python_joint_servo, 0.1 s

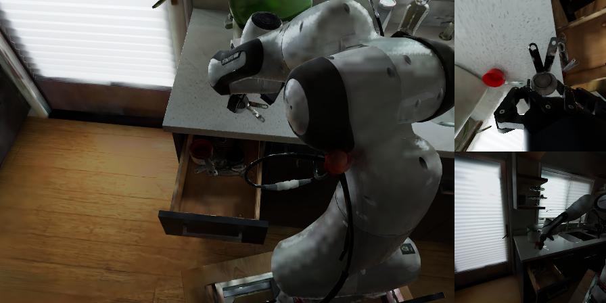R joints -5 9 11 -132 10 152 -55, 570 66 69, 19 12 -97, -77 64 -7, 62. Camera -125 238 881, 54 -11 -84, -19 -98 1
arm.servo_j([-0.094, 0.153, 0.189, -2.304, 0.172, 2.661, -0.959])
arm.gripper.move(0.062)

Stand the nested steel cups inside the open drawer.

arm.servo_j([-0.043, 0.065, 0.195, -2.394, 0.076, 2.637, -0.820])
arm.gripper.move(0.022)
